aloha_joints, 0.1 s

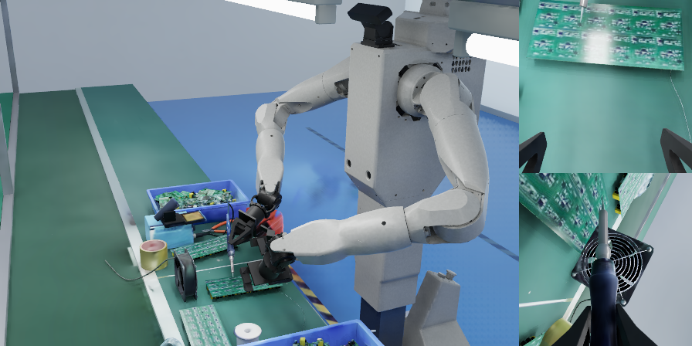R joints -46 -49 91 107 45 -33 9, 551 -52 110, 79 44 -43, 21 46 86, 19. L joints 43 55 -66 -89 21 13 56, 552 191 96, 1 -62 -79, -100 -1 0, 90. Torso joints -206. Base. Camera 1113 1551 961, -36 -87 -34, -93 38 0
[0.743, 0.960, -1.154, -1.549, 0.367, 0.233, 0.975, 1.00, -0.806, -0.861, 1.584, 1.864, 0.783, -0.574, 0.165, 0.22, -0.206, 0.000, 0.000, 0.000]

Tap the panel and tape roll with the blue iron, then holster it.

[0.743, 0.960, -1.154, -1.549, 0.367, 0.233, 0.975, 1.00, -0.750, -0.870, 1.548, 1.894, 0.830, -0.581, 0.191, 0.00, -0.206, 0.000, 0.000, -0.001]
